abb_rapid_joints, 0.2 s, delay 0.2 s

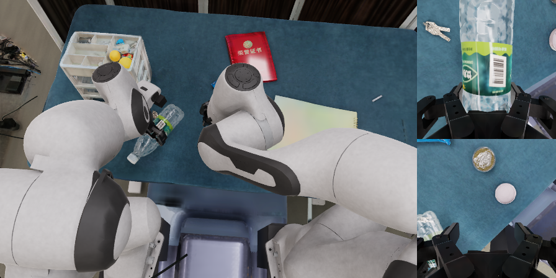R joints 45 -23 -3 -159 9 142 43, 279 21 202, 0 15 -99, -80 -60 -9, 75. L joints 12 -18 -17 -169 -28 143 4, 295 211 110, -10 -18 -98, -49 -85 21, 58. Camera -48 15 1077, 34 2 -94, 7 -100 0
T_ROB_R: MoveAbsJ [44.8,-22.7,-3.3,-159.3,8.6,141.6,43.0], vmax, fine, tool0;
T_ROB_R: g_MoveTo 74.8;
T_ROB_L: MoveAbsJ [12.0,-18.0,-17.3,-168.9,-27.6,143.3,4.3], vmax, fine, tool0;
T_ROB_L: g_MoveTo 58.5;

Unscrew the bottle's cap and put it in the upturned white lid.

T_ROB_R: MoveAbsJ [45.3,-26.1,-3.5,-155.0,10.3,135.3,43.5], vmax, fine, tool0;
T_ROB_R: g_MoveTo 69.9;
T_ROB_L: MoveAbsJ [16.2,-24.4,-14.3,-168.2,-28.4,130.3,-6.5], vmax, fine, tool0;
T_ROB_L: g_MoveTo 19.1;
